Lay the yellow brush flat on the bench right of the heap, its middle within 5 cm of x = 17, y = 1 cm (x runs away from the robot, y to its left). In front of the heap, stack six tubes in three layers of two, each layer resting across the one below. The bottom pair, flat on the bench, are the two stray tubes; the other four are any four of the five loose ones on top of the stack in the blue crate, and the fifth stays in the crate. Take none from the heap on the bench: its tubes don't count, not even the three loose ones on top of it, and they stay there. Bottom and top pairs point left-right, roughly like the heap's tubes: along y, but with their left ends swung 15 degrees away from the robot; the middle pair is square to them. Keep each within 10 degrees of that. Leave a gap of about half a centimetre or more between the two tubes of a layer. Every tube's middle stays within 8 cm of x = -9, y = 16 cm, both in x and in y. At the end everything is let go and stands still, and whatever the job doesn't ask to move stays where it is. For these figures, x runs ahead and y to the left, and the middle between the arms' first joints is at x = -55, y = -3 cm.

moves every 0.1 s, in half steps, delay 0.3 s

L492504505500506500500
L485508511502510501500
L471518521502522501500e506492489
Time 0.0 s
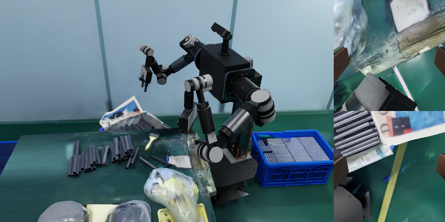C534 R452789748481598490466503594074e487789790 L526733532501600502538497592074e554730502

L458524531502532501500e503492493
L443532538503542503500
L427542552505554504500
L417548561506562502495
L412550565506566502495
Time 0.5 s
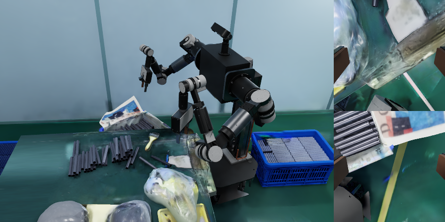C534 R452789748481598490466503594074e487789790 L514739540499600505564496576074e551731506

L412552565505566504500
L412552565505564504500
L414550564505564504500
L415548562505562504500e462500561
L427542554504554501495e466500562
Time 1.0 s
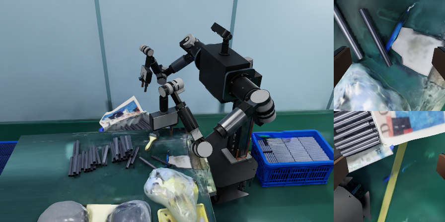C534 R452789748481598490466503594074e487789790 L490753557501599510597497523070e542734518

L437536549504548501495
L452526538503536503500
L464520527502526501500
L474514518502520501500e485502535
L482510513502512501500e490510533
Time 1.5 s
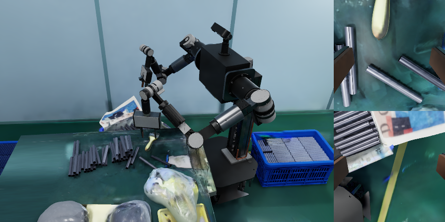C534 R452789748481598490466503594074e487789790 L473763570503599513598499479065e535733530

L492506510
hold
hold
hold
L501510503500500500494
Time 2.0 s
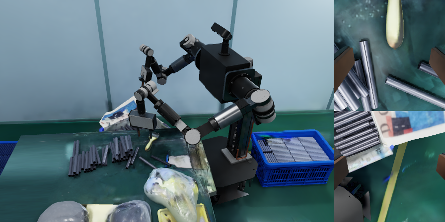C534 R452789748481598490466503594074e487789790 L469764572504599513596500471065e533734535

L502518505500500500494
L509540510500496500488
L511558515500494500489
L512560513500496500492e514558514
L511554511500498500495e514552514
L507540509
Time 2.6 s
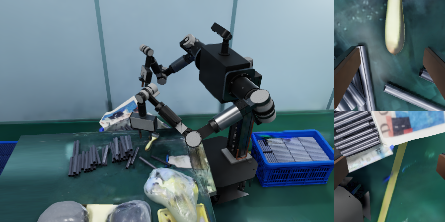C534 R452789748481598490466503594074e487789790 L471772574504599514596500473051e534739536

L504524506
L501510503
hold
hold
hold
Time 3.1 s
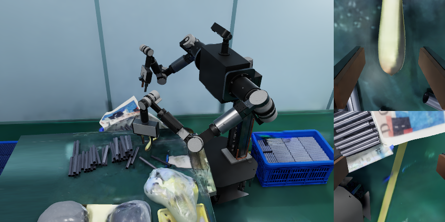C534 R452789748481598490466503594074e487789790 L472781576503599514597500474046e537747537

L500512500
L500522500
L501526498
L501528498
L502524501
L502520501
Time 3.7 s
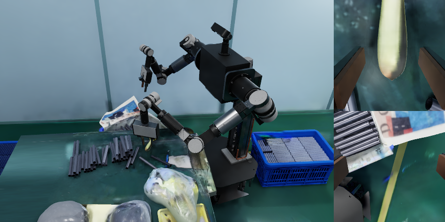C534 R452789748481598490466503594074e487789790 L472785576503599514597500474046e538749537

L500512500
hold
hold
hold
L500500500500500500460
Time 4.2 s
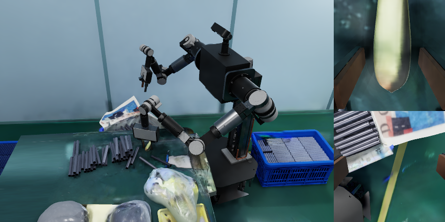C534 R452789748481598490466503594074e487789790 L472789576503599514597500474046e539752537

L500500500500500500460
L500500500500500500469
L500500500500500500469
L500500500500500500469
hold
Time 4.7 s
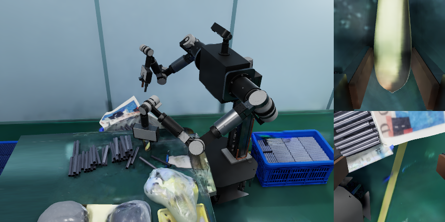C534 R452789748481598490466503594074e487789790 L472789576503599514597500474031e539751537

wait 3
L500488500
L500476500
L497450503500496500490
L494428504500492500490
L473436520500462500490
L456454537500432500490
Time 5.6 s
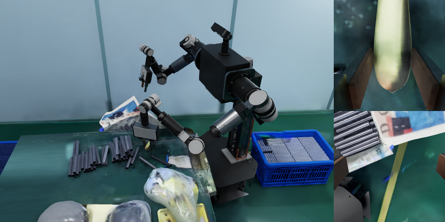C534 R452789748481598490466503594074e487789790 L472781576504599514597500476031e537748539

L452478544499422502490
L449494545499420502490
L451500546500422500490
L451498546500422500490
L451498546500420500490e483472545
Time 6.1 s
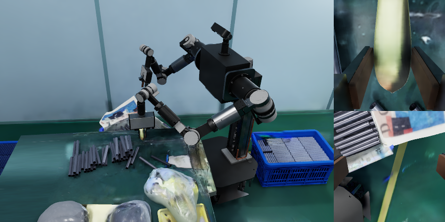C534 R452789748481598490466503594074e487789790 L460773586494599512591500542031e531741550

L451498546502420501490e484464543
L450498541500422500490
L452498544500420500490
L454506543500424500490
L457518541500428500490e487436553
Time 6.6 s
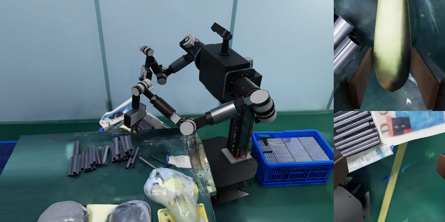C534 R452789748481598490466503594074e487789790 L446774597487599505535500594031e527735564

L473540526500454500490e493462525
L486556508498480499490
L496556505498492499490
L501544503
L502528501
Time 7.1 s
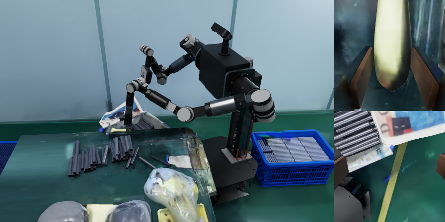C534 R452789748481598490466503594074e487789790 L439783604486599498491500600031e525728574

L501518498e499498485
L500508500e497492486
L500500496
hold
hold
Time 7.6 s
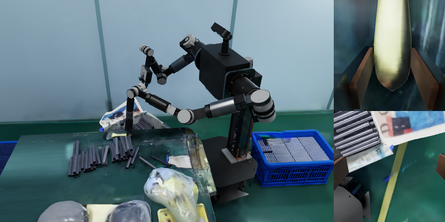C534 R452789748481598490466503594074e487789790 L439788605486599498491501600031e525730574

hold
L500500500500500500518
L500500500500500500518
L500500500500500500511
hold
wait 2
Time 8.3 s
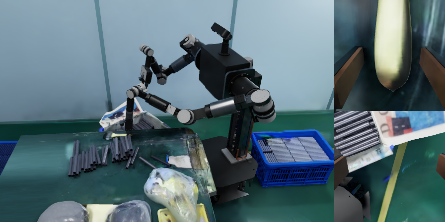C534 R452789748481598490466503594074e487789790 L439789604486599498491501600048e525729573

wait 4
L502488501
L504474500
L511446493501502498500
L519424490
L547442455497518490500
L573466418494532481500e504502416
L583484403493536478493e510510405
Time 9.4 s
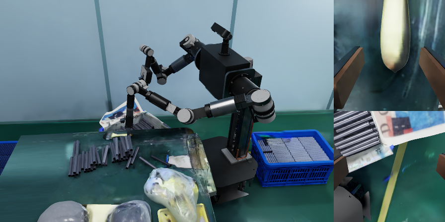C534 R452789748481598490466503594074e487789790 L442778603487599498492501600048e525728568

L585492397491536478493
L587498398492536476493
L587496398494536476495
L587496398494536476494
L586498400493538478495e528532436
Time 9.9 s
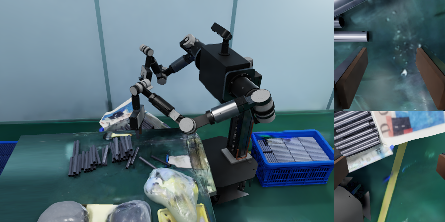C534 R452789748481598490466503594074e487789790 L464773579507599492526505596039e528730549

L580502406492534480495e529538445
L573506414494530481500
L556518436497522486500
L542532451497516490500
L526530471498510493500e517536489
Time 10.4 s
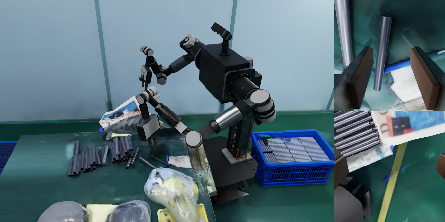C534 R452789748481598490466503594074e487789790 L488773551524595480559502581030e536738532

L514524486e509532503
L505514498
hold
hold
hold
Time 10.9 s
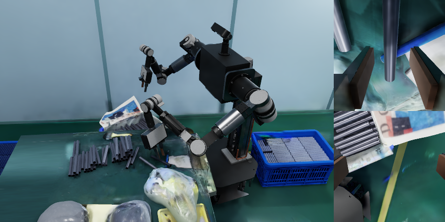C534 R452789748481598490466503594074e487789790 L493779546527594478564500577030e540744527

L501510498
L500520496498502499500
L501526498
L501528498
L501524498
L500518500e505520508
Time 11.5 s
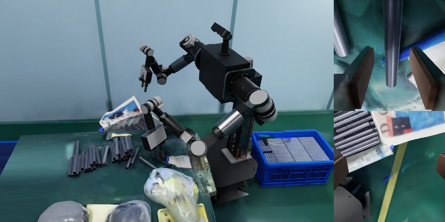C534 R452789748481598490466503594074e487789790 L493782545527594477564500576030e541745527

L500510500e503516510
L501504503
hold
hold
hold
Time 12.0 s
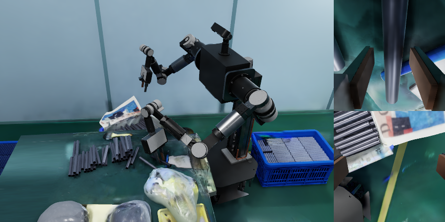C534 R452789748481598490466503594074e487789790 L493786545527594477565500576030e542748528

L500500500500500500493
L500500500500500500493
L500500500500500500486
L500500500500500500486
L500500500500500500489
L500500500500500500491
